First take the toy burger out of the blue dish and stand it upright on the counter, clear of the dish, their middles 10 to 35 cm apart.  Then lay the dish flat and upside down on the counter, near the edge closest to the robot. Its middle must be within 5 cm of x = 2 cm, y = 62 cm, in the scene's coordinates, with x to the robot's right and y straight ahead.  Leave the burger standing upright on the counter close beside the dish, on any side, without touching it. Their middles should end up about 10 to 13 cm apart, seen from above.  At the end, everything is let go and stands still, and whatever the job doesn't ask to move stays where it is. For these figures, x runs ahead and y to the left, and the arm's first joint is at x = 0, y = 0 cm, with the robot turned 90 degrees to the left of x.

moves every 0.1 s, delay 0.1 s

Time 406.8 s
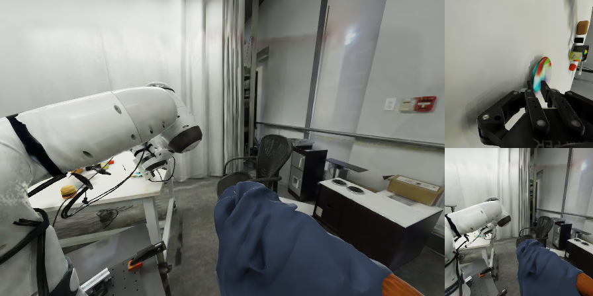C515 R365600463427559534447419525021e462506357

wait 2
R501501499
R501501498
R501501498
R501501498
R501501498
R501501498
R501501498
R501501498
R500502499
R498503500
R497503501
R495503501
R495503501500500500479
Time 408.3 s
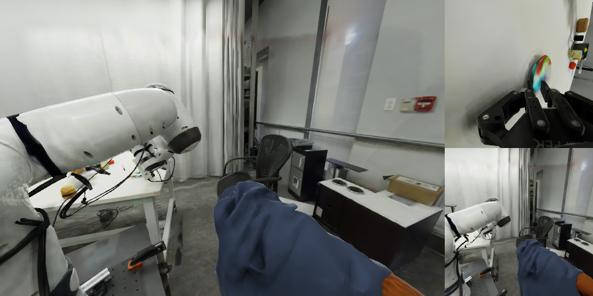C515 R364600464427559534447419525021e461507357

R495503501500500500479
R496502501500500500482
R496498503501500500492
R496496503
R496496503
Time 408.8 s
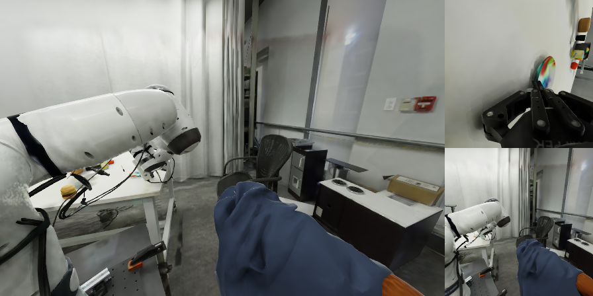C515 R364602463427559534447419526004e461507358

R497497503
R499497503
R500497502
R501498501
hold
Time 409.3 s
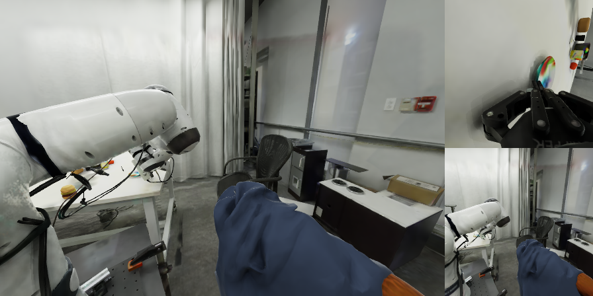C515 R363601464427559535447419525004e461507358

hold
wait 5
R501485496501494503496
R502472492501488506496
R496469479500485509496
R491472468499485511496
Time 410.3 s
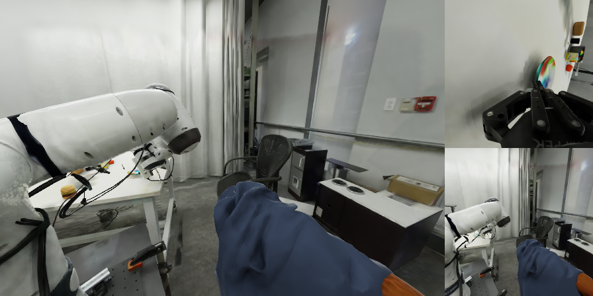C515 R362595463423556530449417522004e463507357

R491483469499489509496
R482491463497490510496
R476493458496490511496
R475493458496490511496
R474491457495490512496
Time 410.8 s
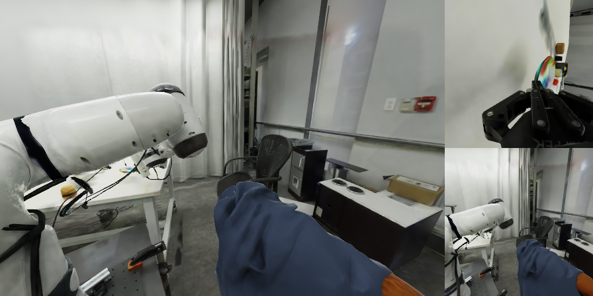C515 R357591453415549521455413520004e469509353

R475489456495490512496
R478489458495491512496
R477488457494490512496
R476487455493490513496
R478487458493491512496
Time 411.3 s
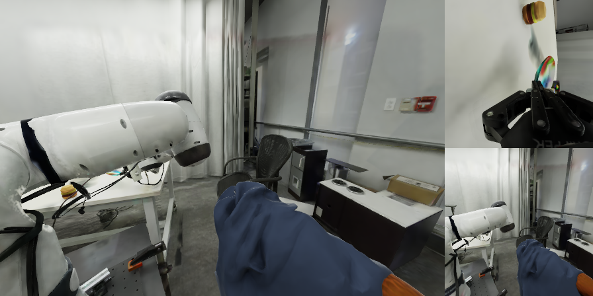C515 R347588437408538507464409523004e472514350

R477486457493491512496
R478486458492490511496
R479486460492490511496
R486488471494493509496
R489489475490495507496e501498499
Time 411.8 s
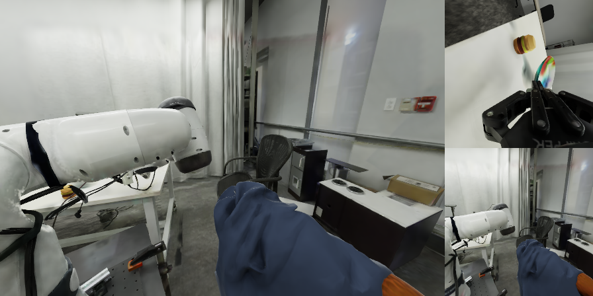C515 R338586424404528495471408528004e473518350

R491490477487497506496e499494501
R491490478485497505496
R494493481482498502496
R496496484478499500496
R499498488460504496496
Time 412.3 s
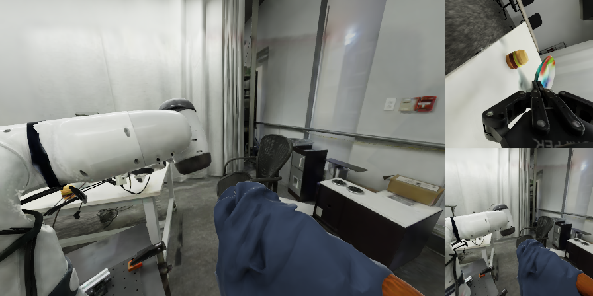C515 R334583419402520491478413545004e473517350

R501500490443508493496
R503502491431510490496
R504502492426510488496
R505501494423510487496
R505500496422510487496
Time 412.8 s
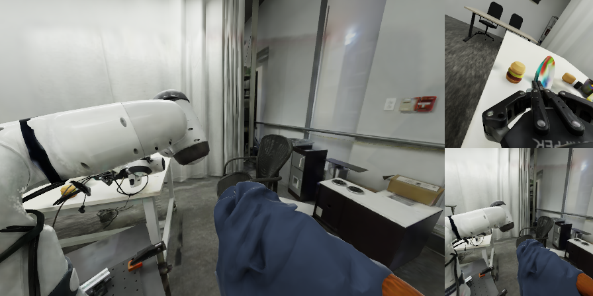C515 R333583417402517491487476596004e469510353

R505499497422511487496
R505499497422511488496
R505498497422512488496
R505498497422512488496
R505497497429511490496
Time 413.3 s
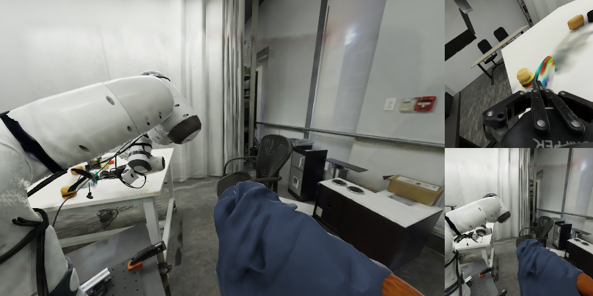C515 R334584417402519490506569572004e460497356

R505497497436510491496
R505499497449507493496
R504501497459505495496
R504503498472503498496
R503504498480501500496
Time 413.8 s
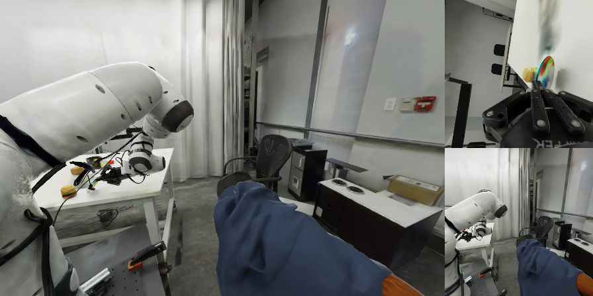C515 R334585417403520489519597516004e454492357

R503504498486500501496
R502503499489500502496
R501501499493499502496
R500501499495499502496
R499500498496499502496
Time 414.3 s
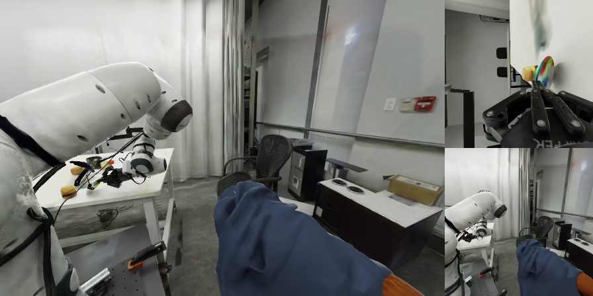C515 R335587417403519489519598505004e453492358

R499500498497499502496
R499500498497499502496
R499500498497499501496
hold
hold
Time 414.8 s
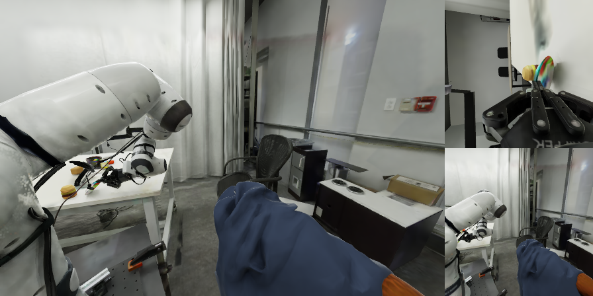C515 R335587417402518488518598502004e453492358

hold
hold
hold
hold
hold
R502501500501500499514
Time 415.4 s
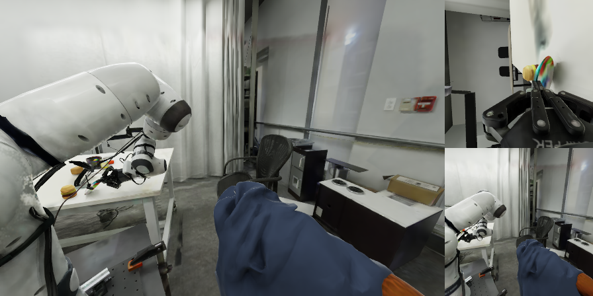C515 R335587417402518488518598502004e452492359

R502504500501500498509
R505509500501500494515
R507514500502499490506
R509518501503499485513
R510521501503499481507
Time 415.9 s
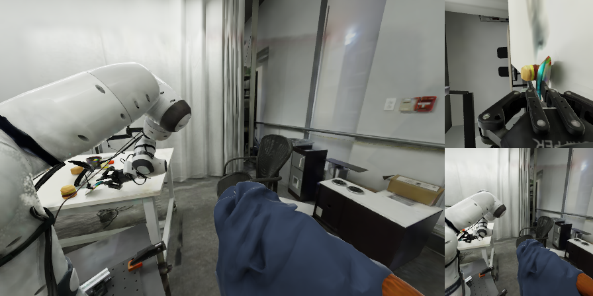C515 R336590417403521488521598501020e451491359

R511520500504499478507
R512519498504498476500
R519513496504498480500
R526507495503498485500
R539495497502499490509
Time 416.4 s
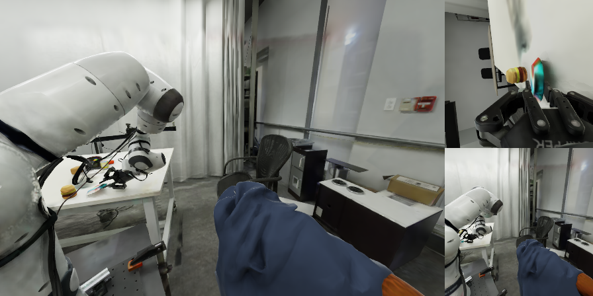C515 R338594419408537488537593504027e446485358

R550485498502499493509
R560474497501499495540
R566467496501498496540
R550476492500498496540
R531487489500498495539
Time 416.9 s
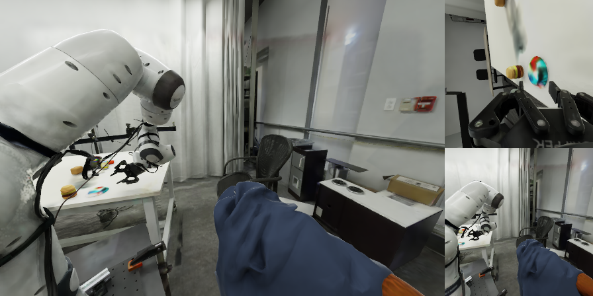C515 R357585424409540491540591505058e449477352

R512498485500497495530
R502503484500497496521
R500505485500497496512
R502504488500497497500
R503503492500498497500
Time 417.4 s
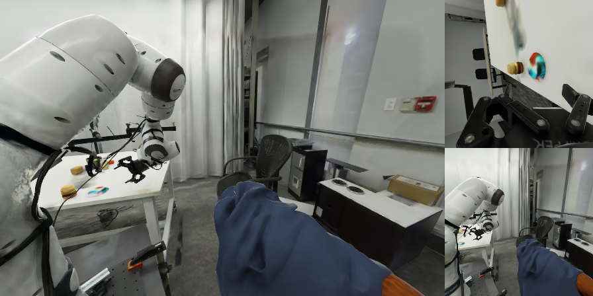C515 R359584421410542489541591505088e450473349

R503501497
R503500499
R502500501
hold
hold
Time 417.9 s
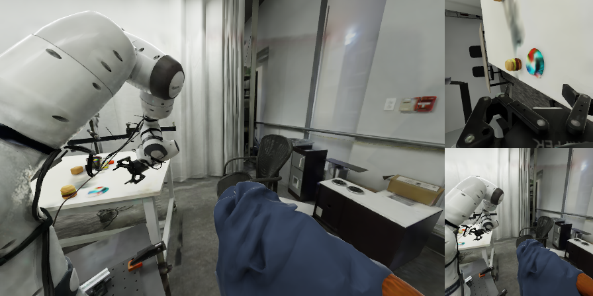C515 R360584420411544488544590506088e450472348

hold
hold
hold
R498500501
hold
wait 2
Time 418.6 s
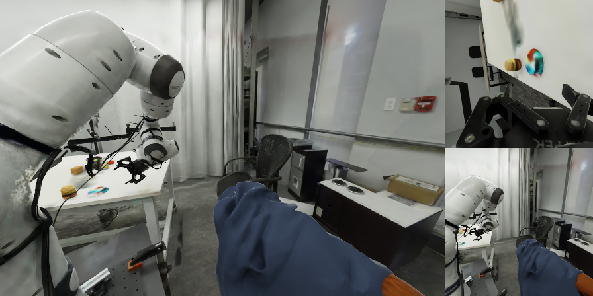C515 R360584420411544488544590506088e450472348

hold
hold
hold
hold
hold
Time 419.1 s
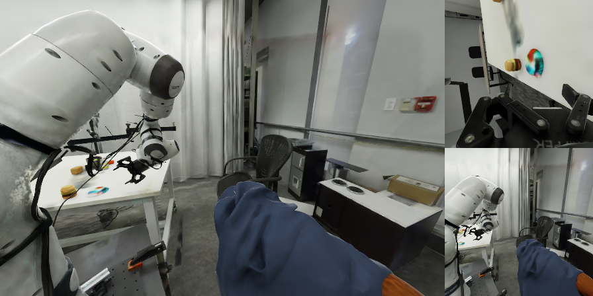C515 R360584420411544488544590506088e450472348

hold
hold
hold
hold
hold
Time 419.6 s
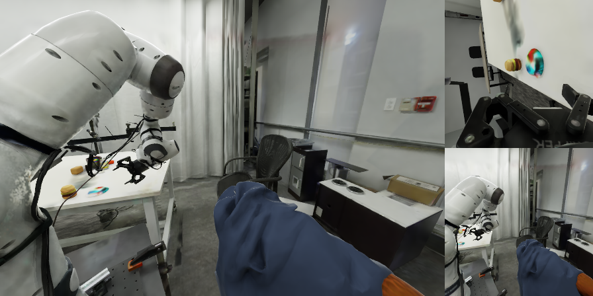C515 R360584420411544488544590506088e450472348

hold
hold
hold
hold
hold
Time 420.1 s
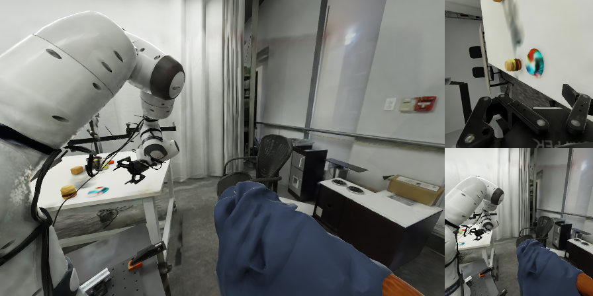C515 R360584420411544488544590506088e450472348

done
